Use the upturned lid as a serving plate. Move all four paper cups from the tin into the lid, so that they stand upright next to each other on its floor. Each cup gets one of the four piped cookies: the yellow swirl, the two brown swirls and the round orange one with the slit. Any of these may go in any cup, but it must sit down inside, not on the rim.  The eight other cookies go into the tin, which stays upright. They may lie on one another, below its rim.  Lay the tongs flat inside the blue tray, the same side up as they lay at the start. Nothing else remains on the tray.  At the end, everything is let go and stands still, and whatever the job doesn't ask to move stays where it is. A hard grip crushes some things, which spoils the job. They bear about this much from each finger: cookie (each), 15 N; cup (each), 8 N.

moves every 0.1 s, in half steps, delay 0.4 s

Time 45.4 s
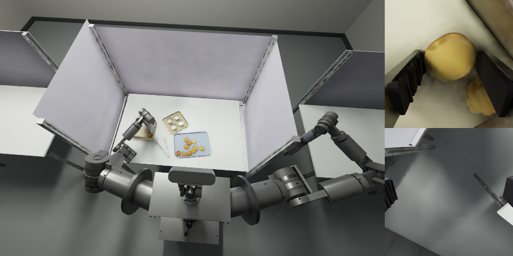C563 R659772350501600501582499558096e719712301 L411860429500600500563500422046e370811367

L500444502
L500424502
L522438494502502498506
L541458485502504498506
L574472466500506500500
L603480452500508500500
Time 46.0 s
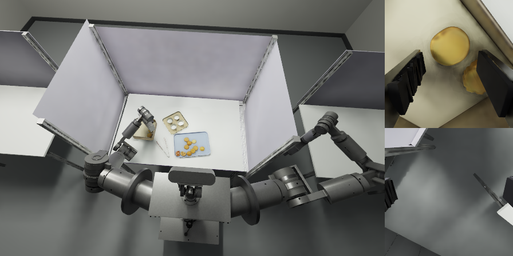C563 R659772350501600501582499558096e719712301 L411848429499600499563500422046e372809370

L612488445500510500500
L616494443500510500500
L618500443500510498500
L618502443500512498500
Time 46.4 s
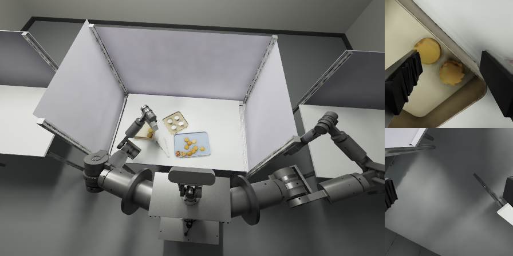C563 R659772350501600501582499558096e719712301 L426841422500600500560500420051e382808371

L614506443500512500500
L616508443500510500500
L616512441500510500500
L614516441500510500500
